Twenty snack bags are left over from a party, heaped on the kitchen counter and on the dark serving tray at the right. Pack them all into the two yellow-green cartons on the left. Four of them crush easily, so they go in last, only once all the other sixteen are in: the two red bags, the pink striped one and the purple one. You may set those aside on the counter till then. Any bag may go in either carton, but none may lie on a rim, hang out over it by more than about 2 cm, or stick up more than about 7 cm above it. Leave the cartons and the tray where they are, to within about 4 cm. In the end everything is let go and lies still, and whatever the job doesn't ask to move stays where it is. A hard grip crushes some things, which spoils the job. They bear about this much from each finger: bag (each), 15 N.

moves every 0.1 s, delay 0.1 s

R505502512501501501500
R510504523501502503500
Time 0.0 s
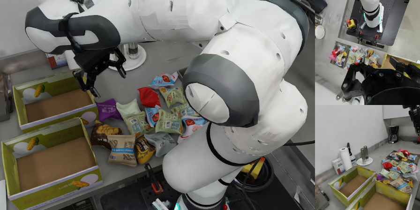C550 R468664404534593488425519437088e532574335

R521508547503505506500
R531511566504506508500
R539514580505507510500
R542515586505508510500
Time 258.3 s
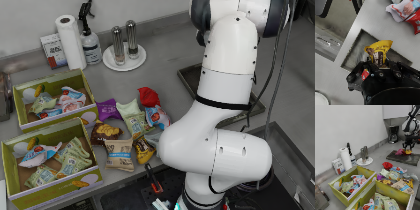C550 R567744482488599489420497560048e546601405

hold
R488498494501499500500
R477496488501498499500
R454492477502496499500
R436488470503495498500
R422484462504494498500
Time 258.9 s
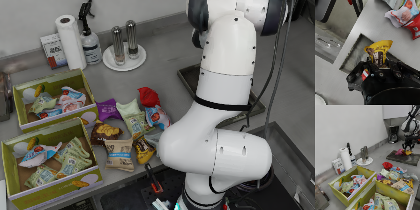C550 R560743478488598487418498557048e543598403

R415481457505494498500
R414479454505495498500
R415478453505495497500
R417478453505495497500
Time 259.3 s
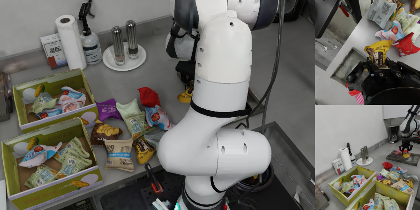C550 R533739466490599487412498548048e534589394

R417478454506495498500
R418479456506496498500
R418479457506496498500
R418479459506496498500
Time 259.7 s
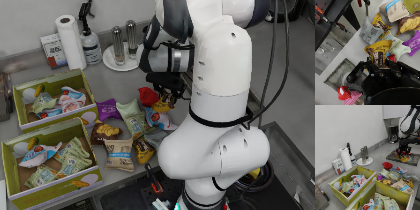C550 R507734451493599489408499540048e526582383

R417479460506496499500
R417479461506496499500
R417480461506496499500
R416480462506496500500
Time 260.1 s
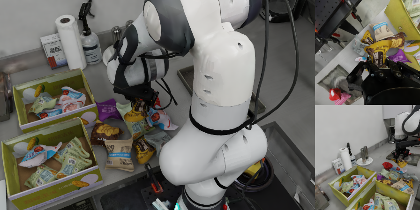C550 R481729437497600491405500532048e521579373

R415481462505496500500
R414481462504496500500
R412481463504495500500
R410480463503495499500
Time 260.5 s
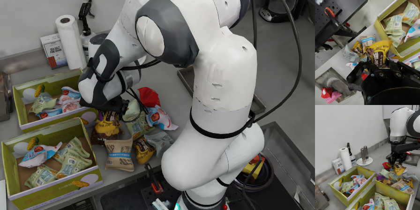C550 R456724423498600495403499523048e516578367

R408481463503496499500
R406485463502496499500
R404490462501496500500
R406504462500497500500
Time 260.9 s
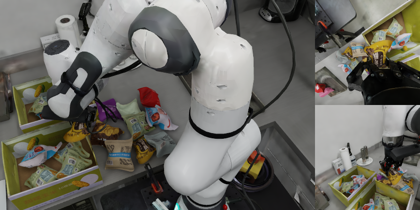C550 R431717410500600500401500514048e510578364

R409515462499498500500
R418533464
R426546466498502500500
R438560470498504500500
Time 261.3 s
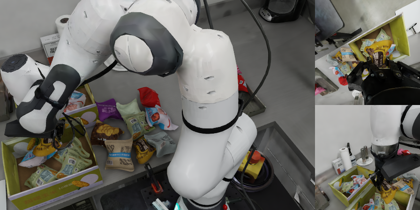C550 R409719397500600502400500508048e500583368

R446570473498504500500
R455578478498504501500
R461582481498504502500
R468573486499504503500
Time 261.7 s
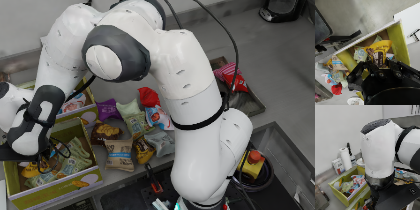C550 R398736388503600501400503508048e485594373

R473563489499505503500
R477541494499505503522
R479523498500504504522
R481511500500504504519
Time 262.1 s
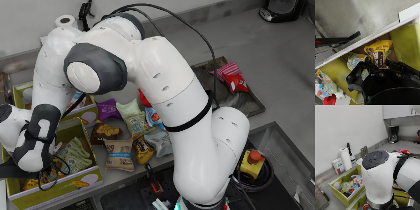C550 R395753384503600500400503508055e475605376

R483505501500504504510
R485505499500504503500
R487506499500504503500
R489506498500503502500
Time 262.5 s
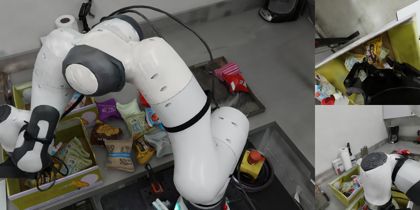C550 R393753385502600500400502510070e474606376

R493506498
R496505499
R498502500
hold
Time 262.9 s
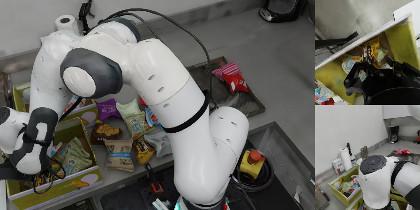C550 R391755384501600500401501512070e473608376

hold
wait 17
R502487500
R502475501
R507452504
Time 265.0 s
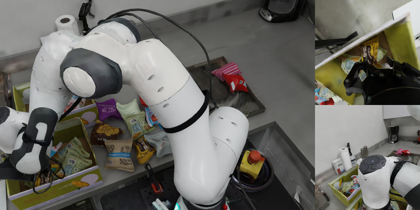C550 R390754385500600500401500512070e473607376

R514434506
R532425516498497496500
R548423526497494493500
R565441539496490490518
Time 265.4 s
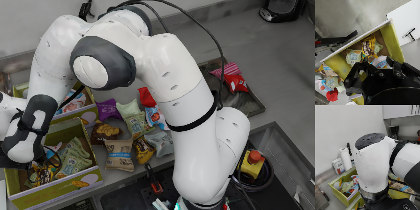C550 R392737389500600502401500511070e481598374

R575459546495488488518
R580482549494487487515
R580498549494486486506
R578507548493486486500
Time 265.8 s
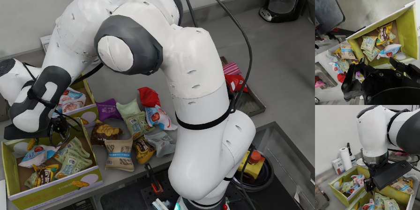C550 R412724405512599502401512501088e494588374

R576511549494485487500
R574511552495484487500
R574511553495484487500
R573512553495484487500
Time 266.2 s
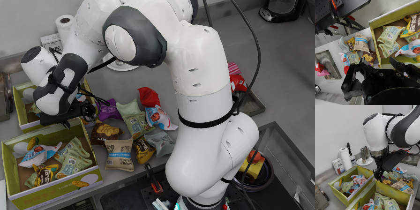C550 R435728421525597500404525487088e499587378

R571515553495485487500
R568525552495487489500
R565535550495489490500
R554551542495492494500
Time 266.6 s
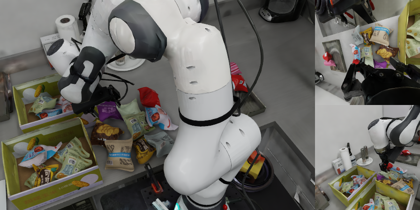C550 R458731438537593502410536475088e502589383

R541564536496495497500
R522563524496496500500
R508558515497497500500
R497540509497497501500
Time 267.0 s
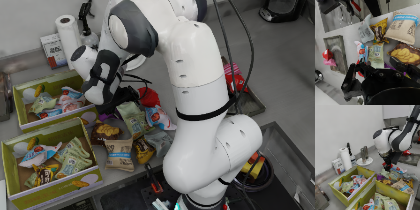C550 R473745447541591502413540471088e501595392

R493524507
R493513507
R494507507
R495506506
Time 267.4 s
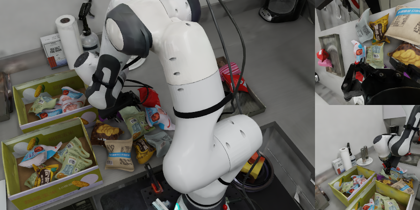C550 R473752448541591501413539470088e499599396

R496507505
R497507504
R498507502
R499505501
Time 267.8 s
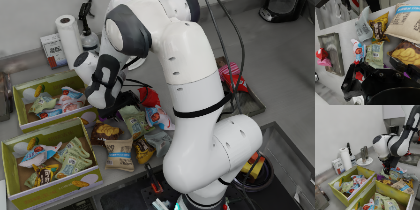C550 R472753449541591501413539469088e499600396

R499502501
hold
hold
hold
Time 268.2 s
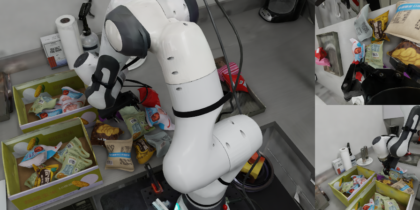C550 R472754449541591501413539468088e498601397

R500499498
R500499498
R500499498
R501499498
R501499499
R501499499
R501499499
R501499499
R501499499
R501499499
R501499499
R501499499
R502501499
R503504499
R504506499
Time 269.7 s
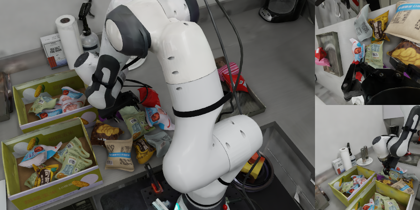C550 R472754449540591500413538468088e499601398

R504509500
R504511501
R504513502
R504514503
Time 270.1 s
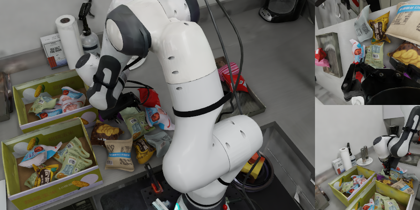C550 R473755448540591500413538468088e499601398

R505515504
R505515504
R504513504
R504513504
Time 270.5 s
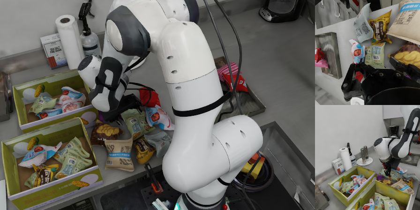C550 R475758448540592499413538467088e499603399

R503513504
R504514505
R504515505
R504515505503502500500
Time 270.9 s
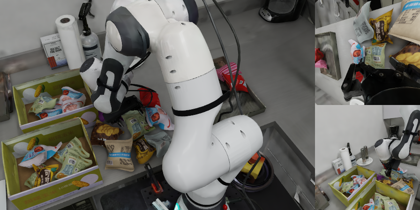C550 R476760448540592499414538467088e498604400

R504515505503502500500
R504515505503502499500
R504515504
R503515505
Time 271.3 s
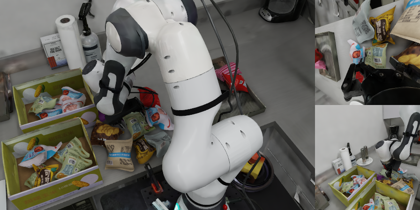C550 R477763448540592500413538467088e498605401

R503515505
R503515506
R503515507
R503516507
